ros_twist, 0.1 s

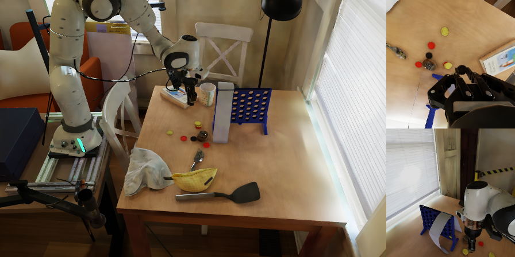R 485 221 133, 0 3 -100, -27 96 3, 31. Camera 457 -1002 1009, 2 76 -65, 100 -4 0

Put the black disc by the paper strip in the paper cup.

twist: {linear: {x: 0.033, y: 0.134, z: 0.022}, angular: {x: -0.04, y: 0.00, z: -0.04}}
gripper: {position: 0.012}
